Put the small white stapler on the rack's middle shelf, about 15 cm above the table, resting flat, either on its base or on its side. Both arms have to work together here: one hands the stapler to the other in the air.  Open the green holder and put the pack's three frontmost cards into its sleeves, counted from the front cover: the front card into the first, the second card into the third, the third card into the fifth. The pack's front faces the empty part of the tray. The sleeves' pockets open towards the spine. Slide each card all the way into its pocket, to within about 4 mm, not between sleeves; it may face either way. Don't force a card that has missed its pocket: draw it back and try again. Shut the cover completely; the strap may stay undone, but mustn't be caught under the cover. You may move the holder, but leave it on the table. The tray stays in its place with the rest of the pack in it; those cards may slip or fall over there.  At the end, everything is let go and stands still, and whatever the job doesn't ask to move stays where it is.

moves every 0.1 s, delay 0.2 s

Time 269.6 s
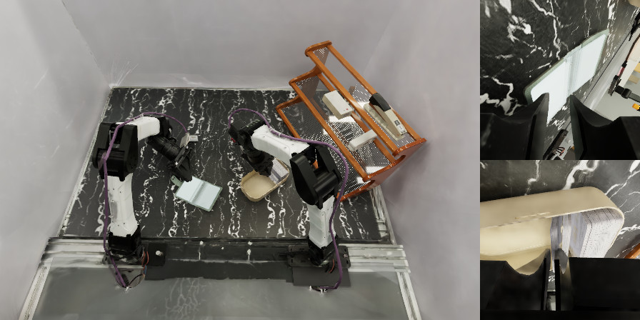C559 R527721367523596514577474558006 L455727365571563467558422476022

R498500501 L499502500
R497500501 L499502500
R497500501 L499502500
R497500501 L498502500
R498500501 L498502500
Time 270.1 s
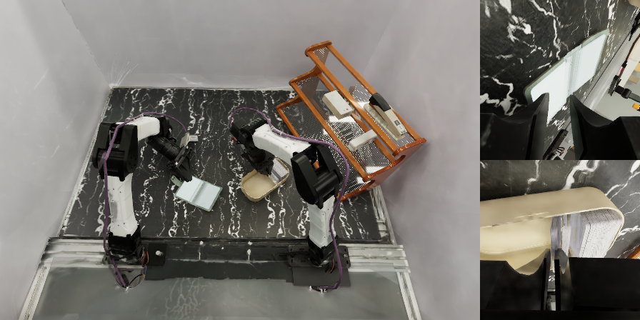C559 R527721367520597511578477558006 L455727365571563467558422476022

L498502500
R501501501 L499502500
R501501502 L499502500
R502500502504500494515 L499502500
R503499503506500491515 L498502500
R505498503509501487513 L498502500
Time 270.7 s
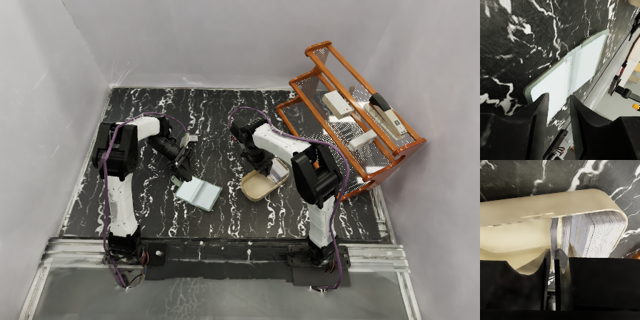C559 R526721367518598511578479558006 L455727365571563467558422476022

R505498502510500485500 L498502500
R506498502511501484500 L499502500
R507498502511501484500 L499502500
R508498502511502483500 L499502500
R509498502511501483500 L498502500
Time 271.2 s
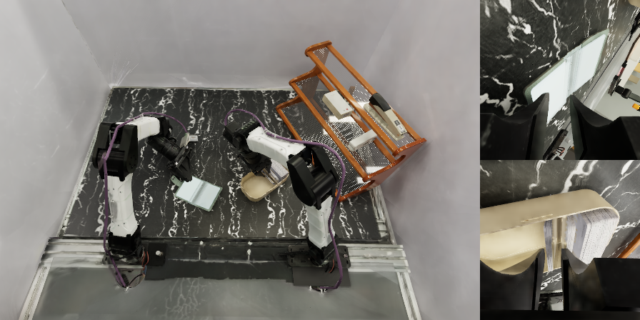C559 R525720368531592522574462555019 L455727365571563467558422476022

R509497501511501482500 L498502500
R510496501512501482500 L498502500
R511495502510501484500 L499502500
R512495503509501486500 L499502500
R513494505507501489500 L499502500
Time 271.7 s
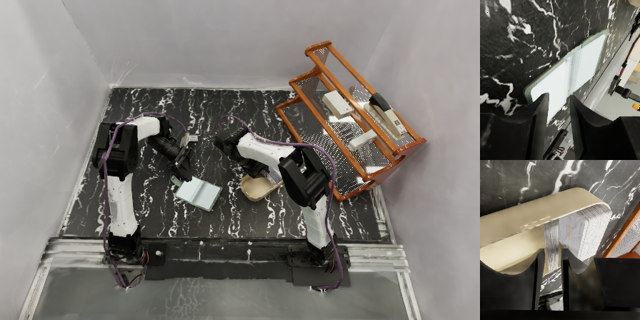C559 R525720368543585531567447551019 L455727365571563467558422476022

R513495505505501492500 L498502500
R512495505503501493500 L498502500
R512496504502501494500 L498502500
R512497504502500494500 L499502500
R512497504502500494500 L499502500
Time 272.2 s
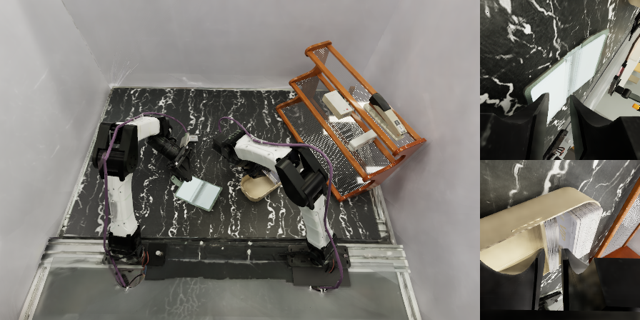C559 R527719369547581534565442548019 L455727365571563467558422476022

R513497505502500494500 L498502500
R513497505502500495500 L498502500
R512498504501500495500 L498502500
R511498503501499495500 L499502500
R510498503501499495500 L499502500
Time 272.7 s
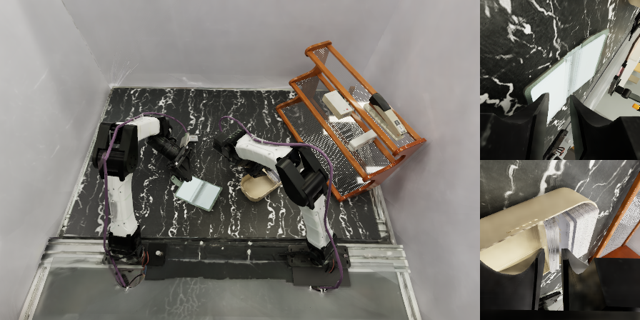C559 R528719370548581534566441548019 L455727365571563467558422476022

R509498502501499495500 L499502500
R509498502502499495500 L498502500
R509498502501499495500 L498502500
R507499501501499496500 L498502500
R506500499 L499502500
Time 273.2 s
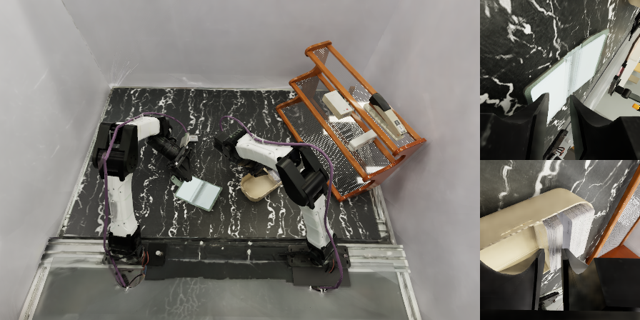C559 R529718371550579535563439547019 L455727365571563467558422476022

R504501498 L499502500
L499502500
L498502500
R498499500 L498502500
R498499500 L498502500
